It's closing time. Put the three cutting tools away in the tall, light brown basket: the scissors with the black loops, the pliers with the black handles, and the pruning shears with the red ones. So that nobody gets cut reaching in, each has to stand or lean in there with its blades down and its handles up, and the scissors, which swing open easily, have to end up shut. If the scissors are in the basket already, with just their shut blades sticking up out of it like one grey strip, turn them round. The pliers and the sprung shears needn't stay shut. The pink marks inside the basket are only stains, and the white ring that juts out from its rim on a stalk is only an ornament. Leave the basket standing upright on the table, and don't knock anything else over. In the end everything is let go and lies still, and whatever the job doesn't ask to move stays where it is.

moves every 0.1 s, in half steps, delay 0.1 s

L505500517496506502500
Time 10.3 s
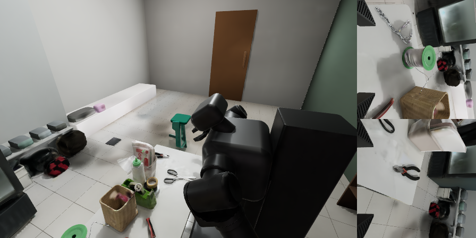C527 R520673506419558498497500600108e618647433 L437675299441558556570502571108e553656287

L508502536494514502500
L515504569486534508500
L520508591479550513500e499466449
L524508601478560515500e482462434
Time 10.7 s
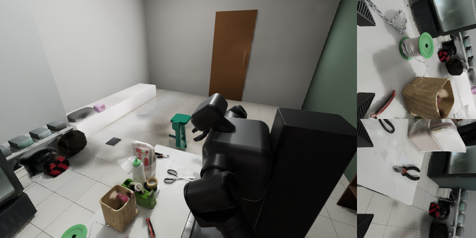C527 R520673506419558498497500600108e618647433 L440675313452560563585515550108e550653281

L528514596479564513500
L525514589480566515500
L523512583482568518500
L521510578482568520500
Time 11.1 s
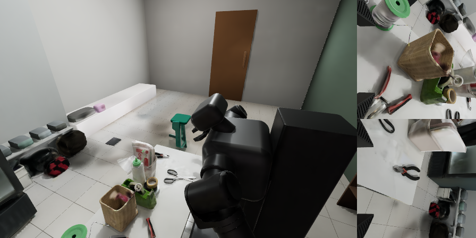C527 R520673506419558498497500600108e618647433 L445677331477566571595531502108e539648271

L519512574484566519500
L518510570484566519494
L518510566485568521494
L519508562486568523493
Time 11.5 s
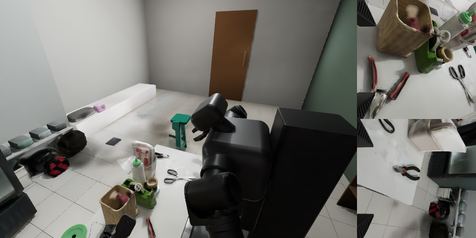C527 R520673506419558498497500600108e618647433 L448678344498571570582542460105e522645265

L517510558488568524495
L517508552488566524495
L515508548488564524500
L514508544489562526500
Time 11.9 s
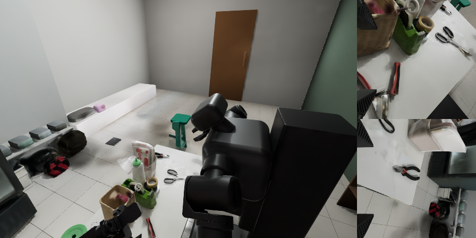C527 R520673506419558498497500600108e618647433 L452680355516578560546548425099e501641266

L512508540489562526500
L511506539488562529500
L509504539489564531500e417494555
L512502540491564532494e424490557
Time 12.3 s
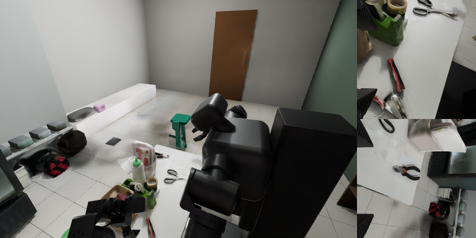C527 R520673506419558498497500600108e618647433 L456682362523587544498546411098e484640275

L510504530489564532494
L512506530488564533494
L512506530488562535500
L512506525488562535500e448480552
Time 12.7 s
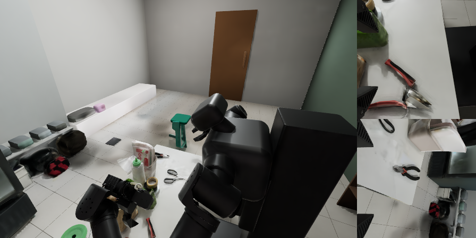C527 R520673506419558498497500600108e618647433 L458683367517595526449531420091e471639287

L513506521487562538500e446462543
L510508513487558538500
L513512510486554534500
L510514504490538523500e470470523
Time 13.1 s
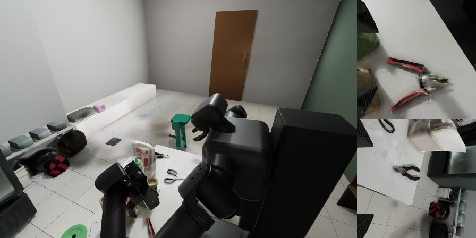C527 R520673506419558498497500600108e618647433 L460686370499599513415506448091e463634295

L507514501493524516500
L501508497497510508500
L504504500
hold
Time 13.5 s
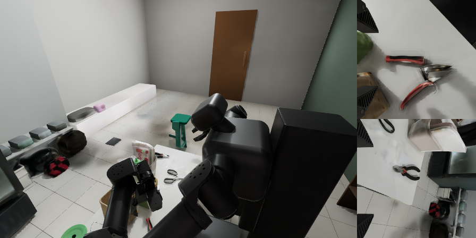C527 R520673506419558498497500600108e618647433 L460687370494599511411500454091e461632297

Le496492500
Le496492500
hold
hold
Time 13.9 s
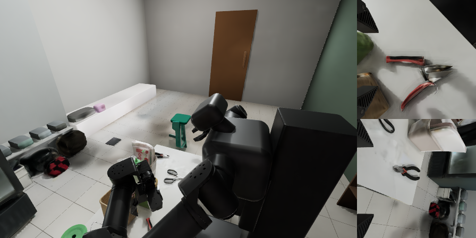C527 R520673506419558498497500600108e618647433 L461687370494599511411500454091e460631297

hold
hold
L500518500500500500475
L498538501500500500475
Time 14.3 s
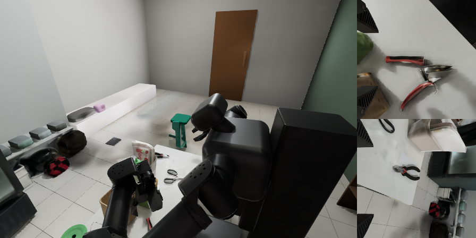C527 R520673506419558498497500600108e618647433 L460688370494599512411500454087e461633297

L501566502499500498465
L502584504499500498478e512520504
L504574500499498498487e506510500
L500554496
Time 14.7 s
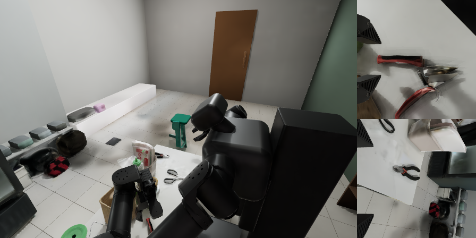C527 R520673506419558498497500600108e618647433 L460702371494599512411500455053e463636298

L501538497
L504528500
L501512502e496494500
Le493490499
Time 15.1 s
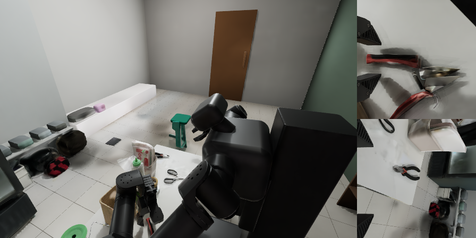C527 R520673506419558498497500600108e618647433 L461708371495599511411501454052e464638298

L495498498
hold
L498504501
L500508500
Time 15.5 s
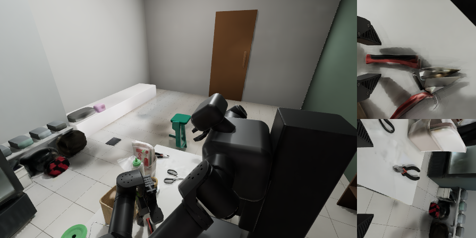C527 R520673506419558498497500600108e618647433 L460708371494599511411500454052e464637298

L500510500
L502510499
L501508502
L501510502e494494500
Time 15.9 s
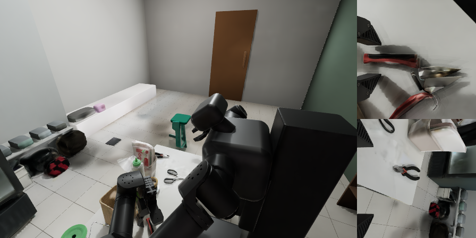C527 R520673506419558498497500600108e618647433 L461710370494599511411500454052e464637298

L499510503e494492500
L497508497
L499506498
L500500500
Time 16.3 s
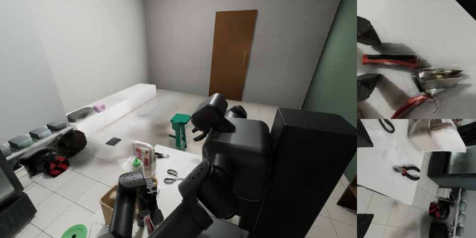C527 R520673506419558498497500600108e618647433 L461711371494599512411500454052e464637298

hold
hold
hold
hold
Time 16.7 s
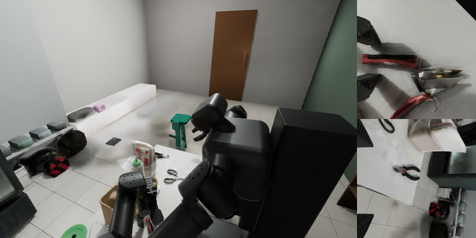C527 R520673506419558498497500600108e618647433 L461711371494599511411500454052e463637298

L500494500
L500490500
L498492501500500500480
L500496500500500500480
L500498500500500500460
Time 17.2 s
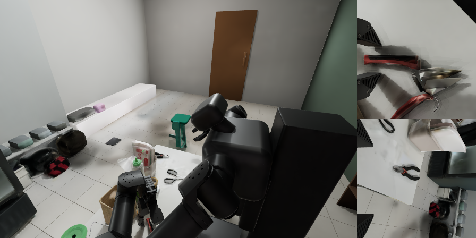C527 R520673506419558498497500600108e618647433 L461710371494599511411500454038e463636298

L500498500500500500462
L497498499501500502472
L497500499501500502482
L500500500500500500482
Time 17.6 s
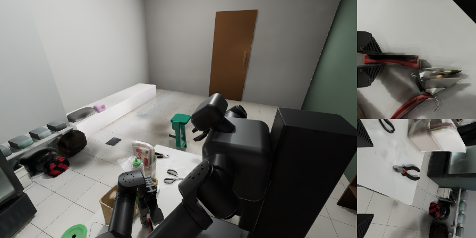C527 R520673506419558498497500600108e618647433 L461710371494599511411500454019e463636298

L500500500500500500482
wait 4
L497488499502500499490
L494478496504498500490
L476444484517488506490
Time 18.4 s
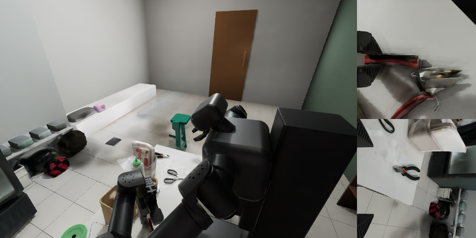C527 R520673506419558498497500600108e618647433 L460708370494599512411500454019e464634293

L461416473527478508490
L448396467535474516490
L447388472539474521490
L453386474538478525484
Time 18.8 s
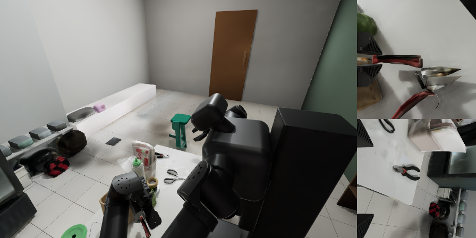C527 R520673506419558498497500600108e618647433 L451689365482593533421506439003e471621275

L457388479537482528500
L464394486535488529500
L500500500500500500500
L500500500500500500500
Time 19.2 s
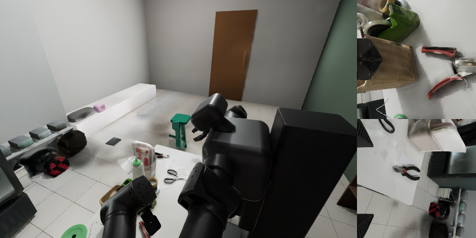C527 R520673506419558498497500600108e618647433 L444674361465583544426505433000e482603259

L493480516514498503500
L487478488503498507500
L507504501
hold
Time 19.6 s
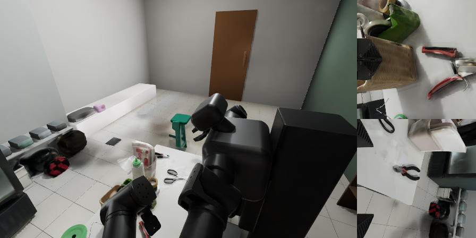C527 R520673506419558498497500600108e618647433 L443671363465580549426508434000e482603259

hold
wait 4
L510510504498500501514
L522520511497500499510
L537544517489506483531
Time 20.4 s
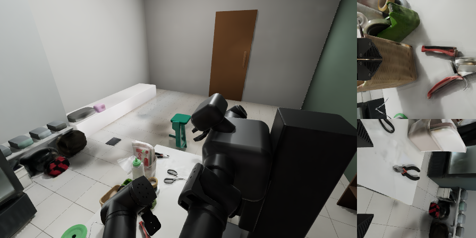C527 R520673506419558498497500600108e618647433 L444673364464580548426507433008e480609262

L541558520477508470525
L525550520468510470536
L519540516463514472525
L512528508459516480523
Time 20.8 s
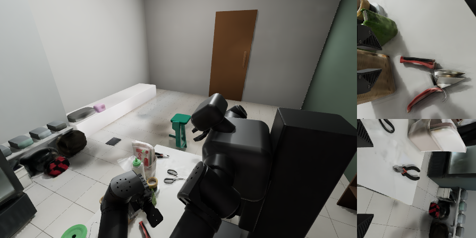C527 R520673506419558498497500600108e618647433 L452683366486594530423509437045e469624277

L510524503457516485513
L506522500471512492507
L504526498484506498500
L502516495494502500500e490484506
